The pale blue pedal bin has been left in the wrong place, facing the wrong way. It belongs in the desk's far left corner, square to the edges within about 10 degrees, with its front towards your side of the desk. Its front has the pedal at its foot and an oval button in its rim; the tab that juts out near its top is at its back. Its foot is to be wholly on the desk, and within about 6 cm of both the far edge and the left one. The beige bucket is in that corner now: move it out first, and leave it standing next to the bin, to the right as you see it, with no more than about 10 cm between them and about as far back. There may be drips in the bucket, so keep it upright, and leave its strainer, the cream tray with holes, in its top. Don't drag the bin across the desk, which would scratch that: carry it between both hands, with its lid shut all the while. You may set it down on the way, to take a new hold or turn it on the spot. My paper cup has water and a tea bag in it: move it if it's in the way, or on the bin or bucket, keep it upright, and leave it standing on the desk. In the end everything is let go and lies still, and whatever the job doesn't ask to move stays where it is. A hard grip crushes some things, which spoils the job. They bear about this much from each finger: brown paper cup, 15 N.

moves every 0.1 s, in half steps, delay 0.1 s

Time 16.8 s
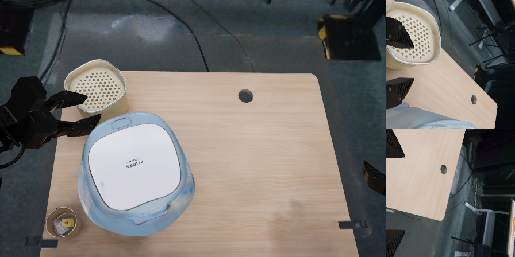C565 R611661314470559575592499538108e595642191 L451669340549565558564519426048e399645225

L514496523502498502494
L512496517500498502494
L507498515500498502494
L509496513502498500494
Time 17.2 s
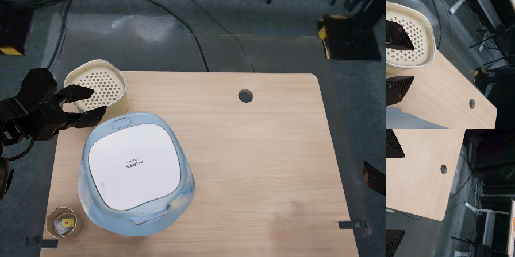C565 R611661314470559575592499538108e595642191 L454669344547565560565520427041e401645229

L507498513
L507498511
L505498512500498502500
L503498508
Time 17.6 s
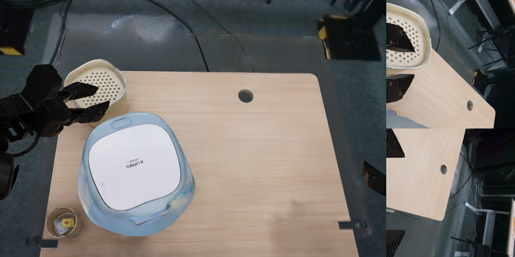C565 R611661314470559575592499538108e595642191 L455668346546565560566521427037e402646231

L502498504
hold
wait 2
L505518508
L509540511
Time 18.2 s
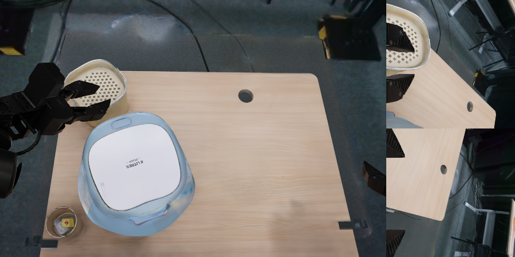C565 R611661314470559575592499538108e595642191 L455669347546565561566522428037e403646232

L511550509498502500500
L509546505
L507536505
L507528505
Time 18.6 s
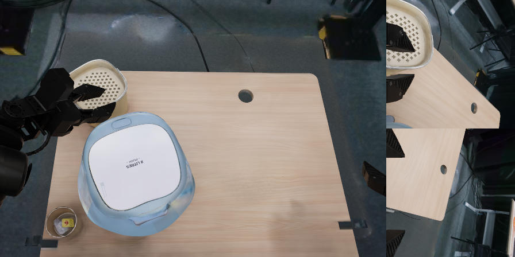C565 R611661314470559575592499538108e595642191 L457677349546565560565521427037e405647232

L504524504
L502520502500502500500
L502516502
L502516502
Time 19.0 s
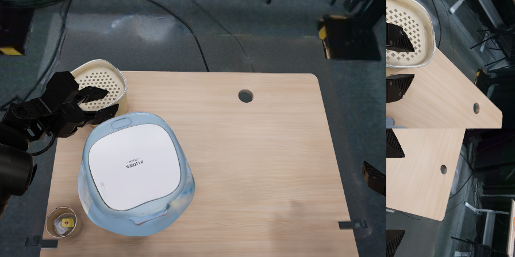C565 R611661314470559575592499538108e595642191 L458681350546565560564522427037e406648232

L504516502
L502514502
L502512502
L500506500500500500463
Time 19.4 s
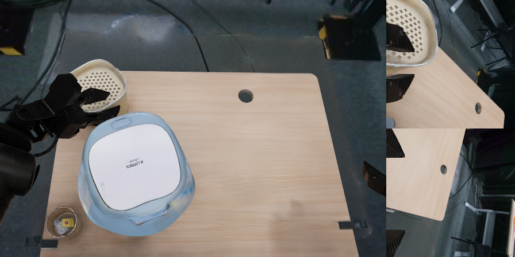C565 R611661314470559575592499538108e595642191 L459683350546565560564521427037e406648232

L502502500500500500463
L500502500500500500473
L500502500500500500492
L500500498500500500492
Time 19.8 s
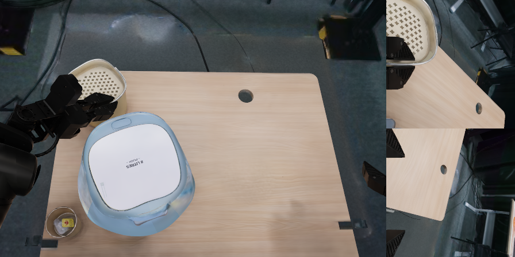C565 R611661314470559575592499538108e595642191 L459683351546565560564521427009e406648232

L500500498500500500492
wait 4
L500476500
L500450500
L501454506
L501470510
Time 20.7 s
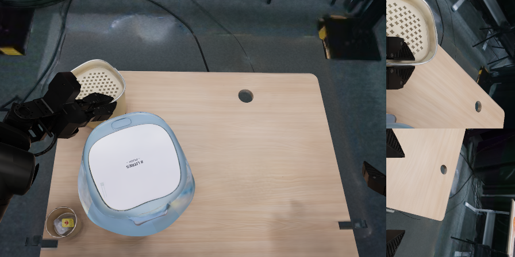C565 R611661314470559575592499538108e595642191 L459679350546566559564521426009e406648232

L500490504
L500492504
L500492504
L500492504
L500492504
L498492504
L498496504
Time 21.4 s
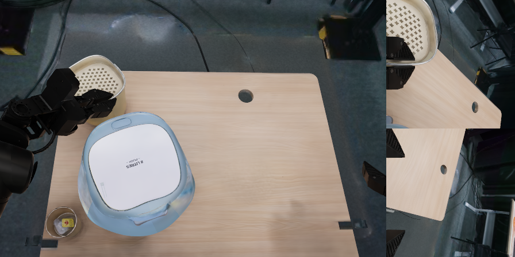C565 R611661314470559575592499538108e595642191 L459678350547565560564521427009e405647233

hold
hold
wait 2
L518490502500510500492
L534480503500518500492
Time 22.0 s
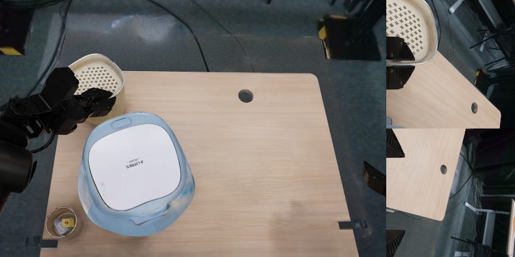C565 R611661314470559575592499538108e595642191 L460677350548565558563521425009e405647235

L551484505500526500492
L557496507500530500492
L563502506500532500492
L565502508500532500492
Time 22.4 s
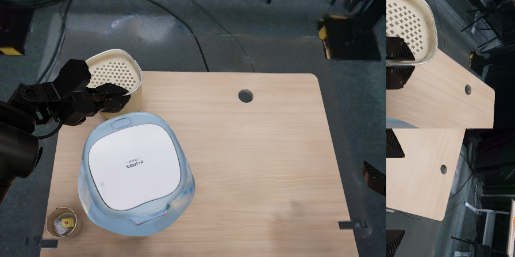C565 R611661314470559575592499538108e595642191 L471675351559565548546521414009e406644243

L567500508498532500492
L565500510498532500492
L565500510500534502492
L565502508500532502492
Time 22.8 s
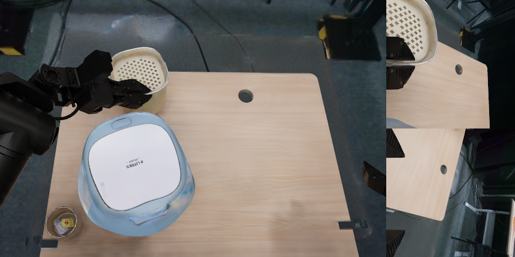C565 R611661314470559575592499538108e595642191 L485675352569565532524521405009e411640253

L539500506500518500492
L531510505500514500492
L532518503498518500492
L538516502498518500492
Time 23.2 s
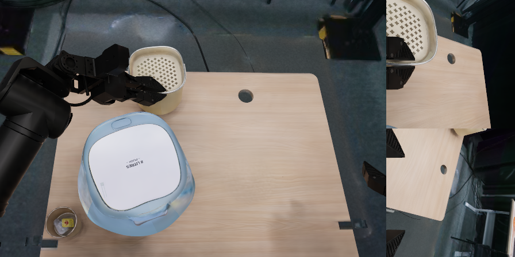C565 R611661314470559575592499538108e595642191 L493676353573565521510521403009e416637260

L518510504500510500492
L506516501
L504520500
L506520499
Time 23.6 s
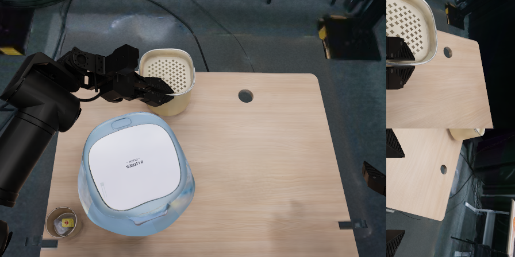C565 R611661314470559575592499538108e595642191 L496679354573565519506522403009e420636264

L506516497498502500492
L504516498
L504514500
L504514500500502500492
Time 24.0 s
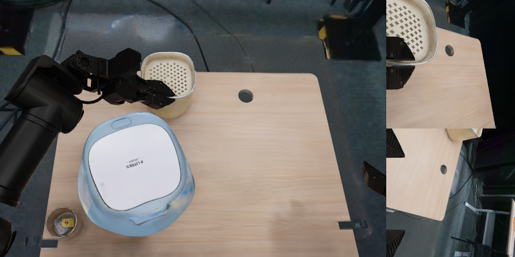C565 R611661314470559575592499538108e595642191 L496682354573565518505521402009e421636264

L504512500
L504508500
L502504500
hold
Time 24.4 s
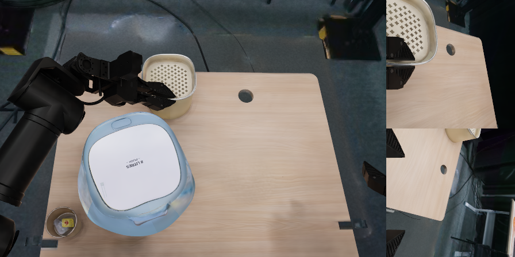C565 R611661314470559575592499538108e595642191 L497684354574565517504521402009e422636264

hold
hold
Re519482486
Re538462472
R506504495e547450467
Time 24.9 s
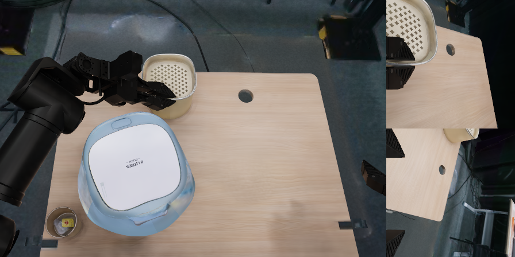C565 R611661315469558575592499538108e598639189 L497684354574565517504521402009e422636264

R504504496e547446467
Re551438469
Re555430471
Re556424473
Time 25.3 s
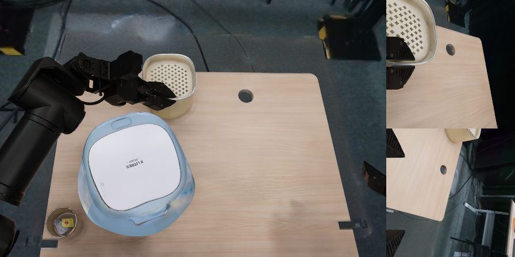C565 R611661314469559575592498539108e606630184 L497684354574565517504521402009e422636265

Re556420477
Re554416481
Re553414487
Re549412491
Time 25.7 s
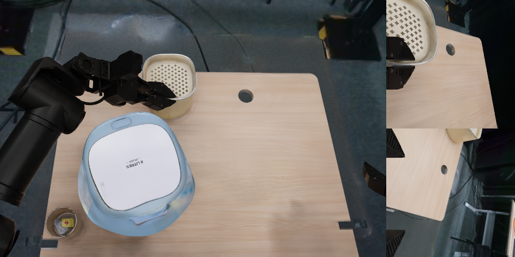C565 R612661314469559575592498539108e613619181 L497684354574565517504521402009e422636265

Re540430496
hold
R498496504
R499494506
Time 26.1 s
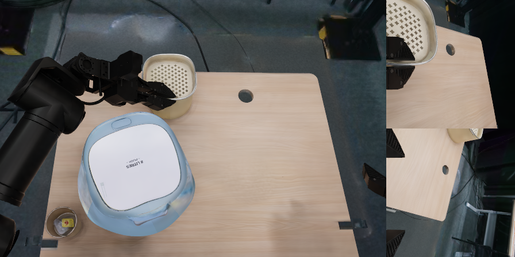C565 R612661314470560574592499539108e617612180 L497684354574565517504521402009e422636265

R498498504
hold
hold
hold
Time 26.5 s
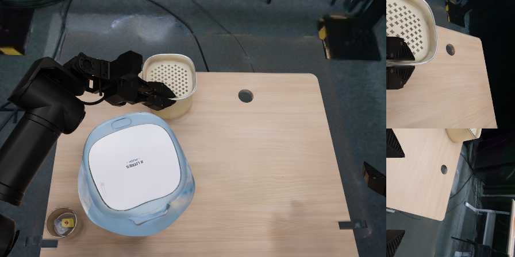C565 R611661314470559575592499538108e618610180 L497684354574565517504521402009e422635265

hold
Le479482510
Le460460520
L494502501e454446526
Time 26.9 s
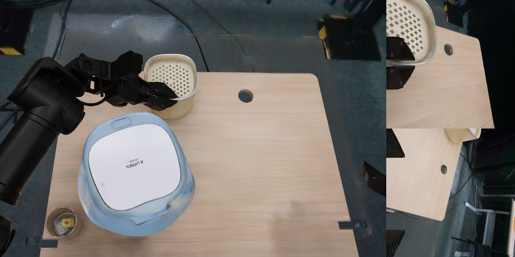C565 R611661314470559575592499538108e619610180 L498683354574565517504521402009e420633266

L494502501e466456521
L488502505
L481500514
L481500514
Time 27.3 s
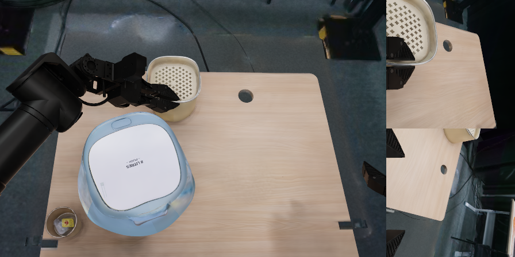C565 R611661314470559575592499538108e619610180 L498684353574565516502521402009e416628268

L489500509
L496500502
hold
hold
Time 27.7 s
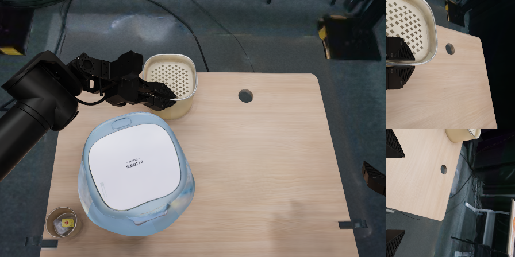C565 R611661314470559575592499538108e619610180 L497684354574565517504521402009e415627269

hold
hold
hold
L500500500500500500524
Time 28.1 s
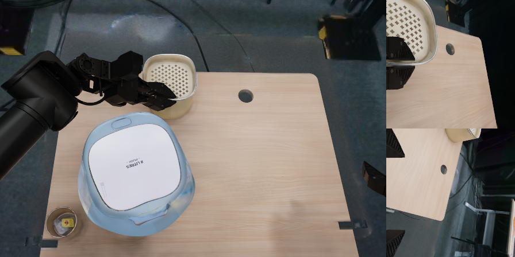C565 R611661314470559575592499538108e619610180 L497684354574565517504521402009e414627269

L500500500500500500524
L500500500500500500521
L500500500500502500508
hold
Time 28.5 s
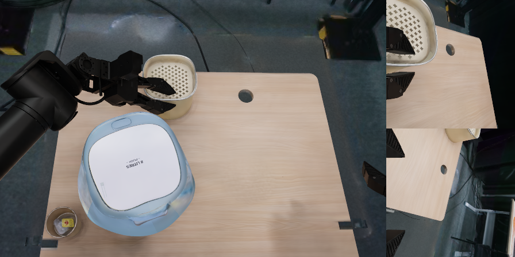C565 R611661314470559575592499538108e619610180 L497683354574565517504521402031e414627269

hold
hold
hold
R471502491502498502490 L494472497
R444504479502494502490 L485444495
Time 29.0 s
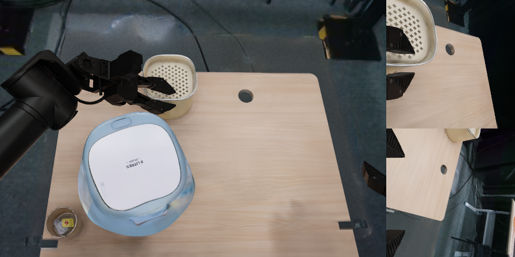C565 R610660314469558575592498539107e618610179 L496683353573566516503520402031e413626269

R435510474500492502491 L486430499
R435508474502494502484 L484442498497496494500
R431508472502494504488 L477450492491494491500
R429510471502494504491 L471458491489494491500
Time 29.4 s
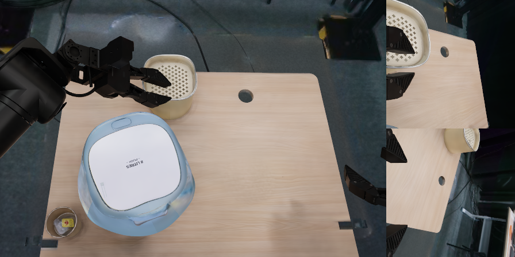C565 R597662309465557575590499543091e615610175 L492670353575564516506517402031e407624267

R431510472502494504485 L473476491487492487500
R427510471502492504488 L471494489483488486500
R431508472502492504491 L469506487483488486500
R429508473500492504484 L473502489485490487505
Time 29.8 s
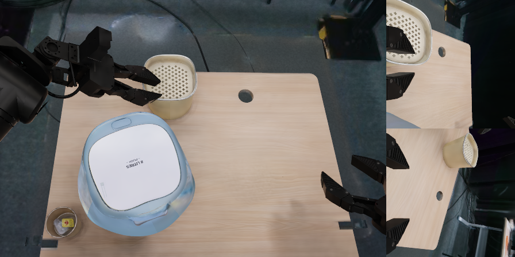C565 R584663304460554574588499547078e611610170 L487667351580558515514506401031e403624264

R427508473500494504487 L475500488483490488505
R425508471502494504490 L473500489483490486500
R452506480 L481502494491494491500
R454506480500494502488 L479504494489494493500
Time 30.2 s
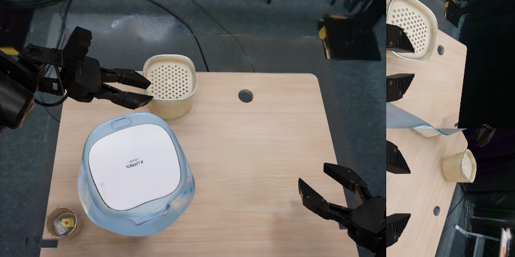C565 R571664300457552573586500551066e609609167 L482667349584553514520495402036e400625261

R442506477502494502488 L477498490485490487500
R429508473502494504491 L469502491483488488500
R427508473502494504485 L471504489483490488500
R425506473502492504488 L471500489483490486500
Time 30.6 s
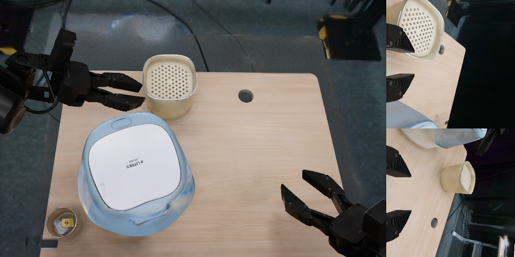C565 R560665296454551573584499554053e608609166 L478666347587547514525482405036e398626258

R427506473501492506490 L467504489483488486500
R429506473500492504485 L469504489483488486506
R427506471502492504487 L471504491483488488506
R423506469502492504490 L471502491485488487505
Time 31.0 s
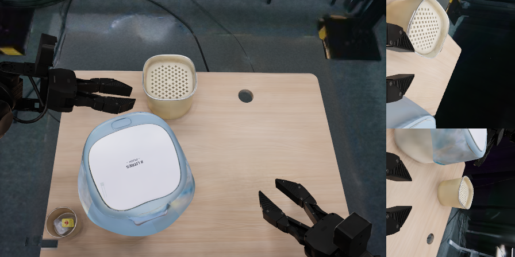C565 R546666291449548571581499558036e607609166 L472667345590540516530467410040e396627254

R450504481500494504500e511498509 L481502494491494493500
R448500483500494504487e513500515 L481502492489494491500
R438504478502494502488 L475498492485490487500
R427504473502492504491 L467504491483488488500
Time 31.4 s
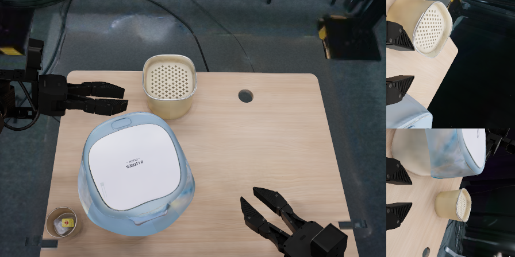C565 R536667287446547570579500561025e608610167 L468666343592534518532457416041e394628251

R425502473503492506486 L469504491483488486500
R425502475504492504488 L473504489483488486500
R427502475502492504491 L473506491483490488500
R427504475502492504486 L475502490483490488500
